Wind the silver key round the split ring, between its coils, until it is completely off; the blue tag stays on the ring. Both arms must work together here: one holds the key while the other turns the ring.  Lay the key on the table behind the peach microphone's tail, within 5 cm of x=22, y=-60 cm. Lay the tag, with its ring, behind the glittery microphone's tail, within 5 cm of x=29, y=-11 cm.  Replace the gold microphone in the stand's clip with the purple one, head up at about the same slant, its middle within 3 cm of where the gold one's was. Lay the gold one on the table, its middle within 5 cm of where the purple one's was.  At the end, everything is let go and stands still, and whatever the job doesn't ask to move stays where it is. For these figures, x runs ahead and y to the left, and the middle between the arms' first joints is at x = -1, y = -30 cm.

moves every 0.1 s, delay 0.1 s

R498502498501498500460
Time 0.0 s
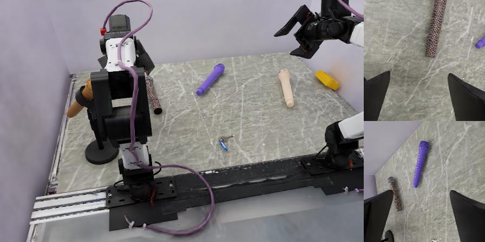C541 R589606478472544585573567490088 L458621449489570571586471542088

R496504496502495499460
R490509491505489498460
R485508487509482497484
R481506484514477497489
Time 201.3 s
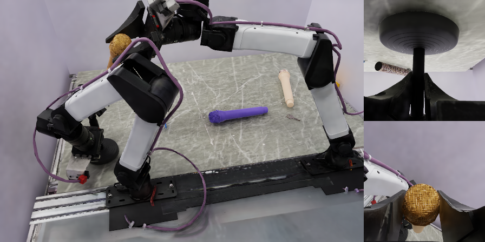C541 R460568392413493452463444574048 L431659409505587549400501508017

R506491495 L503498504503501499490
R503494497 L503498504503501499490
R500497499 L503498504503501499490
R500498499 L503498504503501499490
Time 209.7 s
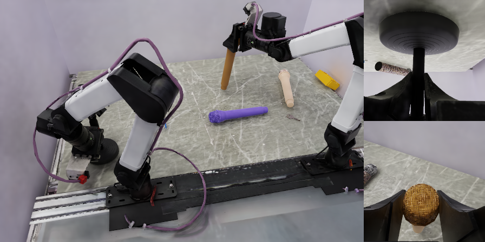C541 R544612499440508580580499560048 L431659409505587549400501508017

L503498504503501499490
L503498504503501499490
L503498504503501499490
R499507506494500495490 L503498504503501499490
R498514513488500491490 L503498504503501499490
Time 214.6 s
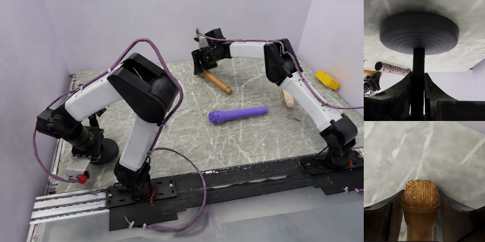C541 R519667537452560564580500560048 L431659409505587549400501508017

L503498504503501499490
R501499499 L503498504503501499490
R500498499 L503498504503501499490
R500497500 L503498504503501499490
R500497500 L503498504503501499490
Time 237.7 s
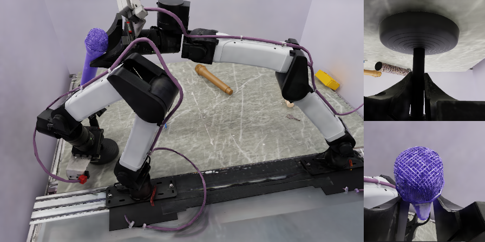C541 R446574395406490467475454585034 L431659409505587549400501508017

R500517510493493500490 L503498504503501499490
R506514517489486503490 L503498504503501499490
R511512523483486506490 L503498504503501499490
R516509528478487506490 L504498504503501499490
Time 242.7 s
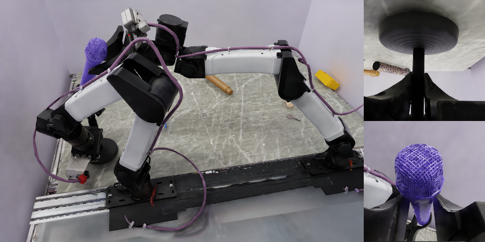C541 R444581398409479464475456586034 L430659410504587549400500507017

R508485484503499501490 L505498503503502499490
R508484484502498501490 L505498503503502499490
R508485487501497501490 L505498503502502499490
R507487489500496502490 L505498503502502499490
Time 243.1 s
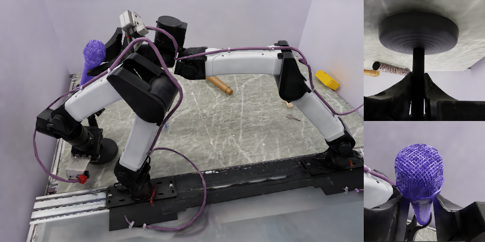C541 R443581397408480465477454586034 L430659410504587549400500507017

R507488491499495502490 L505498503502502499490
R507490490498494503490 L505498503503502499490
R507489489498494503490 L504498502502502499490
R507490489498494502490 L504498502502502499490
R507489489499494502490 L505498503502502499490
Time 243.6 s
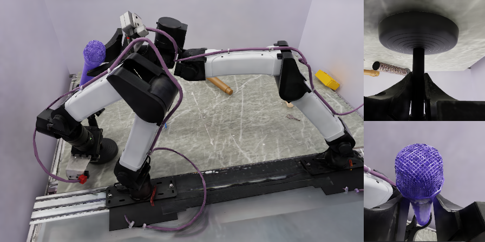C541 R443582397408479465478453586034 L430659410504587549400500507017

R507489489499494502490 L505498503502502499490
R507489489498494501490 L505498502502502499490
R507489489498494501490 L504498502
R507489489499494501490 L504498502
R507489489499494501490 L504498502
R506489489499495501490 L504498502
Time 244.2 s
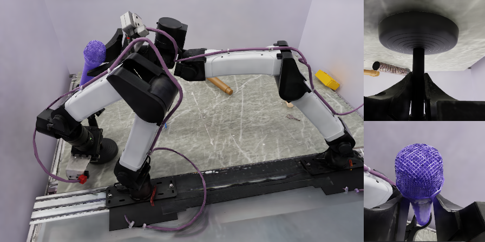C541 R443582398409479465478454586034 L430659410504587549400500507017

R506489490499496501490 L504498502
R506489490499496501490 L504498501
R505490492499497501490 L503498501
R504490493 L503498501
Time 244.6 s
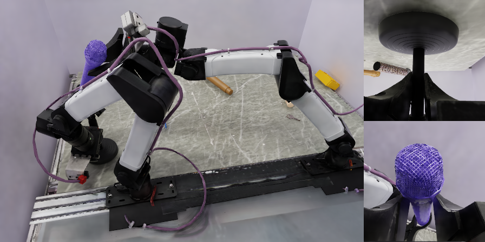C541 R444582398409479464476454586034 L430659410504587549400500508017

R504490493 L503498501
R504490493 L503498501
R504491494 L503498501
R503491494 L502498501
R503493494 L501498501
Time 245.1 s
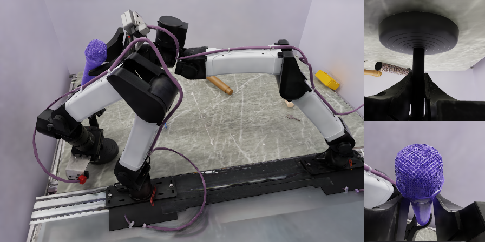C541 R444582398409480464476455586034 L431659410504587550400500509017

R502493494 L500498501
R502493495 L500498501
R502493495 L500498501
R502493495 L500498502
R502494495 L500498502
R502494495 L500498501
R502494495 L500498501
R502494496 L500499501
R501494496 L499499502
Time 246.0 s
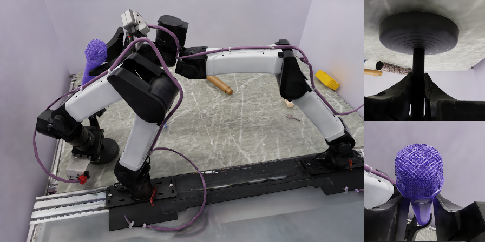C541 R444581397409480464475455586034 L431659410505587550400500509017

R501494496
R501494497 L499499501
R501494497
R501495497
R501494497
R501495497
R501494497
R501495498
R501495498
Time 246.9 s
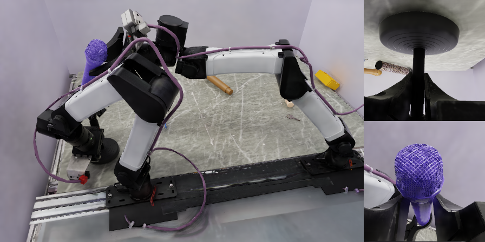C541 R444581397409480463475456586034 L431659410505586550400501508017

R501495498
R501495498
R501495498
R501496498
R501499504499499503490
R502503511498498503490
R500507511499496503490
R498512512501494503490
R494517512501498503490 L498500500
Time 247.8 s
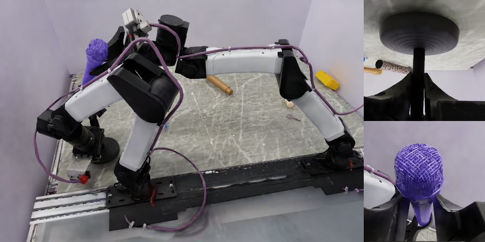C541 R445581397410479461473457586034 L432659410506586551400502508017

R490521514500502504490 L498500500
R487526515499506505490 L498500500
R485530516499508505490 L498500500
R483535517501506504490 L498500500
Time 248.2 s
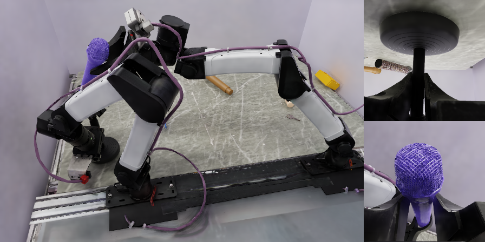C541 R445581398412476459472457586034 L432659410506586551400503507017

R481539519502504502490 L498500500
R482539519503504500490
R481543520504504498490
R481546522504504496490
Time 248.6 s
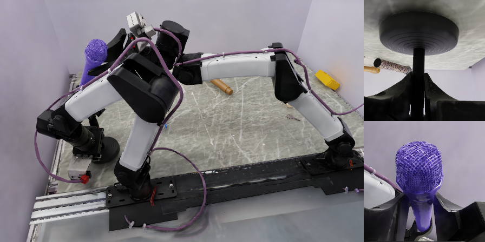C541 R444581397415471457472455585034 L431658410506586551400503507017

R480548524505503495490
R481549525504504494490
R480551527503507494490
R479553530501510493490
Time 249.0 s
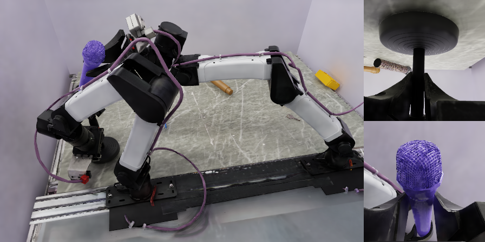C541 R443581396418469452470452583034 L431659410506586551400503507017

R477555531500512494490
R477556532499512493490
R477556532499512493490
R477556532500512492490
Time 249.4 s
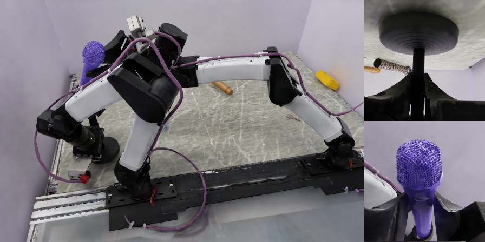C541 R443581395419468452470452582034 L431659410506586551400503507017

R478556532500512491490
R478556532500513490490
R478556532500513490490
R478556532500513490490
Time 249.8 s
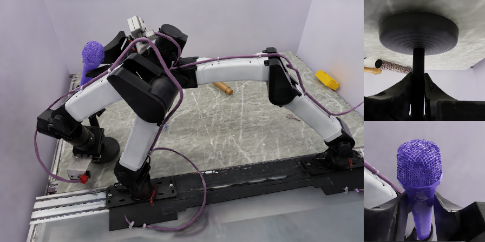C541 R443581395419467452471451582034 L432659410506586551400502508017

R478555531500512490490
R479553530500512490490
R481550529499511489490
R482547528498511488490
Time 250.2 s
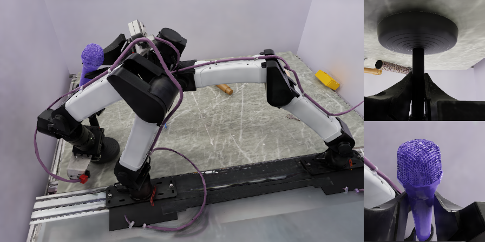C541 R442582396420465452473449582034 L431659410505586550400501509017

R482547528497511487490
R483547528497511487490
R483546525497510487490
R484545524497509487490
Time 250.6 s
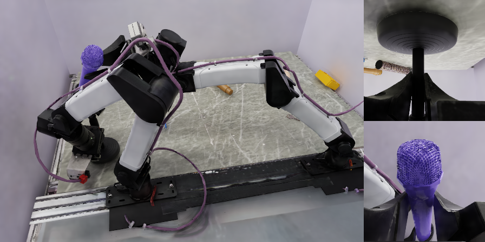C541 R442583396420465452474448581034 L431659410505586550400501509017

R484544523497509487490
R485542523497509487490
R487538521496508487490
R491531518497506489490
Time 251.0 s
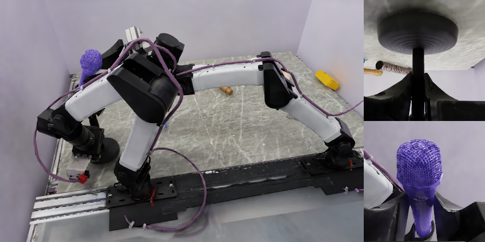C541 R440587398417467456476449583034 L431659410505587550400500509017

R495521512498503492490
R500503501499499497490
R503489493 L500499502
R504487491500497502490 L500499502
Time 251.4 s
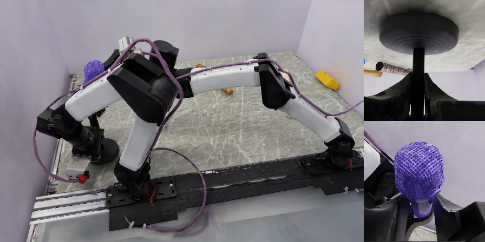C541 R437597404411475462477454586034 L431659409505587549400500509017

R504487491500497502490 L500498502
R504487491500497502490 L501499502
R504487492500497502490 L501499502
R504487494500497502490 L501499502
R504487495500498502490 L501499502
R504488495 L501499502
R504488495 L501499502
R499494498 L502499502
R496499500 L502499502
R495501501 L502499502
R494504501501497503490 L501499501
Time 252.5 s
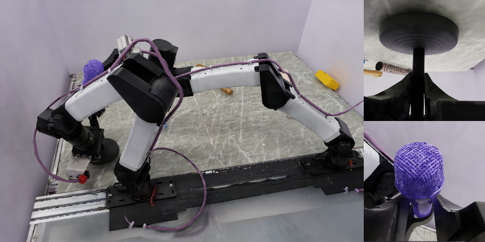C541 R437597404411476462476454586034 L431659410505587549400501509017

R493507502502496503490
R494508502502496503490
R494510502500500504490 L502499501
R495512502499504505490 L502500501
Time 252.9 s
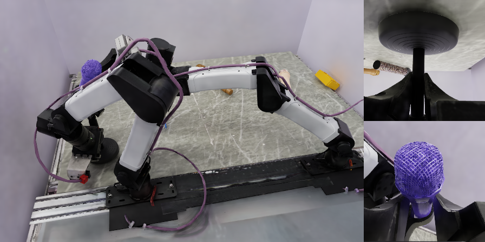C541 R435598404412476458472454584034 L431659410505587550400502507017

R495512503498506506490
R494516503499504505490
R494514503501502504490
R494513502501501504490
